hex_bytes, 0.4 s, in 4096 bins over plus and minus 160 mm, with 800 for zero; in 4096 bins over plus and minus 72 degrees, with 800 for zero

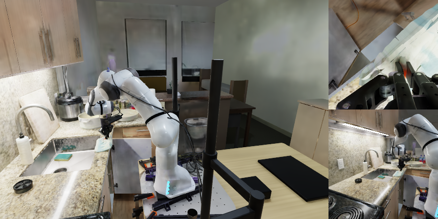R -441 619 1298, 0 100 0, -48 0 -87, 9. Camera 673, 0 29 96, 100 0 0

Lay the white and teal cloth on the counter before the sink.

8038138007F97FE800955
